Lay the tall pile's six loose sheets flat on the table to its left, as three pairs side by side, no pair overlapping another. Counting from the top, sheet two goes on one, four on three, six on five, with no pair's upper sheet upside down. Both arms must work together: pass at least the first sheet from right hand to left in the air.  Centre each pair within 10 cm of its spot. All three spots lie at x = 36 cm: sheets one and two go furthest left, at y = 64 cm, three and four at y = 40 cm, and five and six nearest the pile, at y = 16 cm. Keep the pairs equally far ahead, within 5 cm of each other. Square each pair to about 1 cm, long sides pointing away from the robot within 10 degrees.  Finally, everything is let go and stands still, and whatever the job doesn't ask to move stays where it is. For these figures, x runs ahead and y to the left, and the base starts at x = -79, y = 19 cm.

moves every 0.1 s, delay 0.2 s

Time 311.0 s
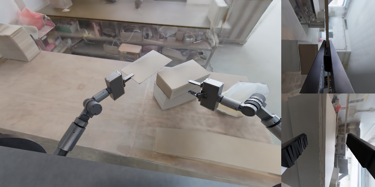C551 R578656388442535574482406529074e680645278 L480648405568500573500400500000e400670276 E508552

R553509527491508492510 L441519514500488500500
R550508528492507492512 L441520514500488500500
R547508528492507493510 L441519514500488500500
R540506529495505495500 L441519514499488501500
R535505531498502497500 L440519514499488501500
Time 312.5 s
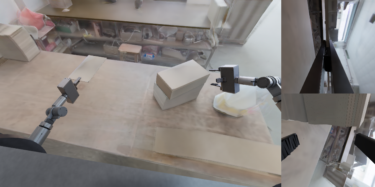C551 R622668418464558573474419552096e680637289 L381679430527506596501400506000e356669276 E508552

L446523513490500503500
L450526512489500504500
Re495504500 L463526509489500504500
Re495504500 L475526506488500504500e493494514
L488517503492500502500e505501509
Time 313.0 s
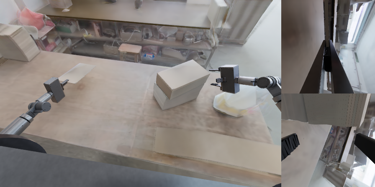C551 R622668418464558573474419552096e680637289 L354694436526527593507404526000e332660285 E508552

L496508502496500501500
L499505501
hold
hold
hold
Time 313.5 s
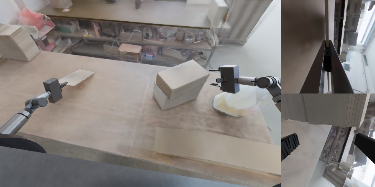C551 R622668418464558573474419552096e679638289 L351700437525536590509407535000e332660288 E508552

hold
L501503500500498501500
R499499499 L502506499500497502500
R495499497 L502507498499498501518
R491500496499501500500 L500507497498500500518
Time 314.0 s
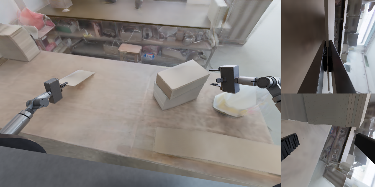C551 R621668418464558573474419552096e679638289 L351701437522536591510407535001e335661288 E508552

R486500493 L499513494495500501522
R482499491 L497520490492500503517
R482499491 L497522488490500502514
R482499491 L496524487489500502511
R482499491 L496521487491500502505
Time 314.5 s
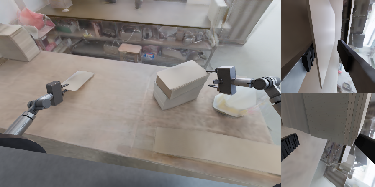C551 R614668414464559572474419553096e678639289 L350711433521548585513412546044e339664287 E508552

R482499491 L497519487492500502500
R486499493 L498510490496500502500e505502496
R490499495 L498500493e504502494
R500498499 L499491489
R508497504 L499484486
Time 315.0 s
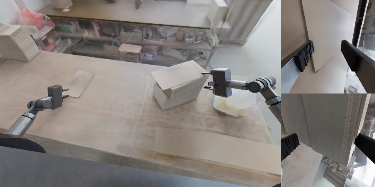C551 R606668410464559572474419553096e676640288 L348717426519558579516418555048e341665284 E508552

R520497510 L510478485503500499500
R528498514 L522473486506499498500
R529500514 L537476488508499496500
R526502512 L550478490511500496500
R517503508 L557480490513500496500
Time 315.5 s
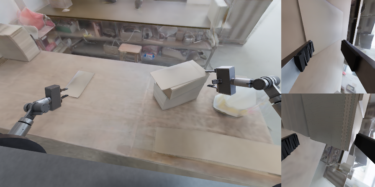C551 R617668415464559572474419553096e678639289 L358705420520550584513413548049e348667274 E508552

R508503504 L560482491513500496500e560510477
R503501501 L560482491513500496500e559506479
L560481491513500495500
Re496503499 L560482491512501496500
Re496503499 L560481491513502497500
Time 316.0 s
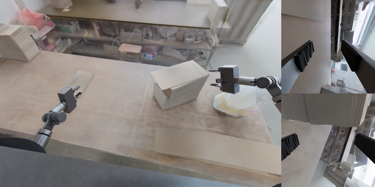C551 R622669418464559572474419553096e679638289 L393693414523522595505402521049e374672262 E508552

L561481491513504496500
L560482491512507496500
L560482491511511496495
L560482491510513496495
L559482491508514498500
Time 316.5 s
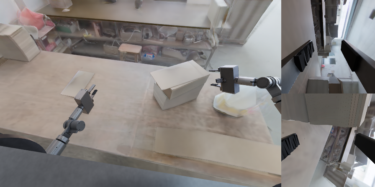C551 R622669418464559572474419553096e678639289 L424682410534498594498400498046e380671261 E508552

L560481491506514498500
L559481491503515499500
L559481492501515500500e488499531
L559480492500515500500
L559479491499516502500
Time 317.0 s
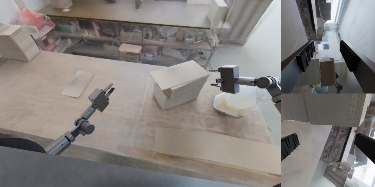C551 R622669418464559572474419553096e678639288 L457673404559488580493401491045e373672274 E508552

L558479492499515502500
L559479492499515502500
L559479492498515503500
L558478492498515503500
L556480495499514502495
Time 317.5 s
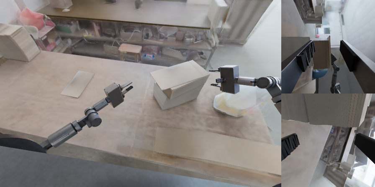C551 R622669418464559572474419553096e678639288 L491663399581494559495400497044e374669295 E508552

L554483499499513503495
L545488503500510503500
L536491507500507502500
L524495506500504501500
L513497505500502500500
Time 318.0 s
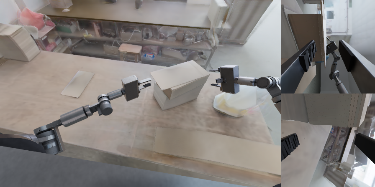C551 R622669418464559572474419553096e678639288 L518656398592500540499400500040e380661319 E508552

L506500503
hold
hold
hold
L504501502
